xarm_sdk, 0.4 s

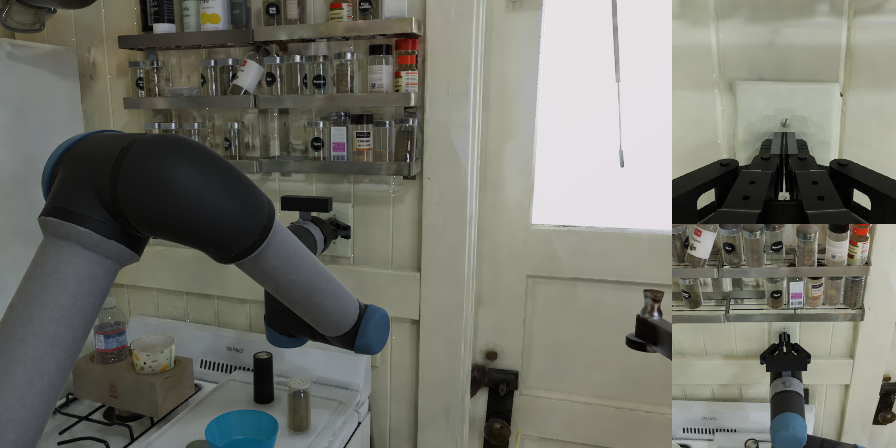R 795 -151 372, 99 -15 1, -15 -99 0, 1. Camera -345 -324 598, 97 14 -19, 14 -99 0
arm.set_servo_cartesian([794.9, -151.2, 371.9, 34.7, -89.5, 136.4])
arm.set_gripper_position(12)

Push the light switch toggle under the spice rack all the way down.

arm.set_servo_cartesian([794.3, -151.0, 364.6, 67.2, -89.8, 103.9])
arm.set_gripper_position(0)
